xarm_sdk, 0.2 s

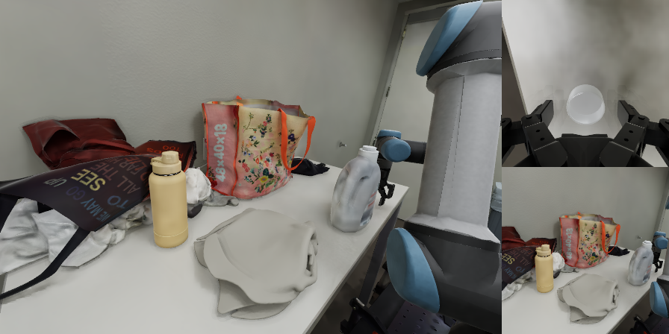R 406 -421 28, 0 0 -100, 100 0 0, 75. Camera 116 493 400, 74 -59 -31, -60 -80 7
arm.set_servo_cartesian([405.6, -421.1, 28.4, -180.0, -0.2, 89.8])
arm.set_gripper_position(752)

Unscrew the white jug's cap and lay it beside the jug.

arm.set_servo_cartesian([406.0, -421.6, 54.7, -180.1, 0.0, 89.8])
arm.set_gripper_position(749)
